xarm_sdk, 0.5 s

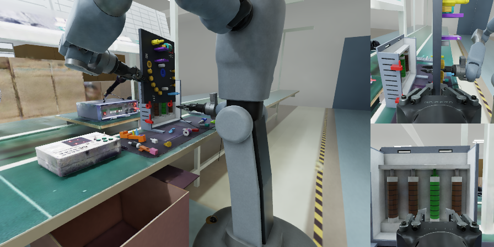R 454 -144 126, 100 9 0, 9 -100 0, 40. L 357 217 287, 8 -94 -34, -99 -10 6, 14. Camera -273 801 309, 57 -79 -24, -81 -59 0
right.set_servo_cartesian([454.4, -144.5, 126.0, -151.0, -89.8, -23.9])
right.set_gripper_position(333)
left.set_servo_cartesian([357.5, 217.1, 287.4, 170.0, -69.9, -74.6])
left.set_gripper_position(116)

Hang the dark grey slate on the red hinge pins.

right.set_gripper_position(336)
left.set_servo_cartesian([363.9, 177.9, 313.5, 194.5, -55.7, -108.9])
left.set_gripper_position(0)
